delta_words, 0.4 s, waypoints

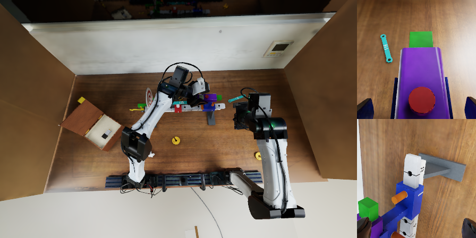R 263 618 259, -2 84 54, 13 53 -84, 69. L 126 643 359, 86 50 6, 5 2 -100, 69. Camera 909, -1 94 35, 100 1 0

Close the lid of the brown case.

R right 0 open 1 L left 52 up 25 near 3 tipnear 2 ccw 6 tipleft 1 open 1
